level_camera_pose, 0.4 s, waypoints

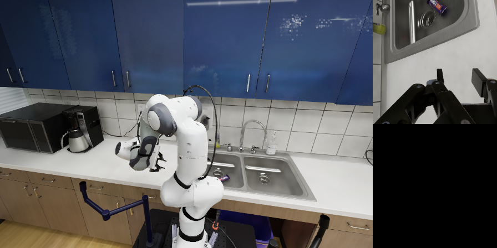R -149 713 975, 61 64 47, -19 69 -70, 43. Camera 1069, 0 40 92, 100 0 0
R463678494561564547481569430043

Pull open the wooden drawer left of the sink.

R438714486558557559486578439042
